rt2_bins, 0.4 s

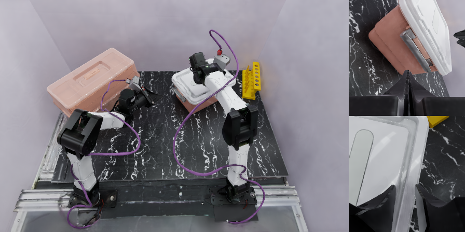R 484 -258 203, 55 -63 -56, -74 -68 4, 29. L 455 17 145, 72 -68 -12, -33 -49 81, 0. Camera -153 -28 897, 54 -3 -84, -2 -100 2

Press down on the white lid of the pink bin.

0 141 142 125 135 138 182 178 121 115 114 78 155 125 255
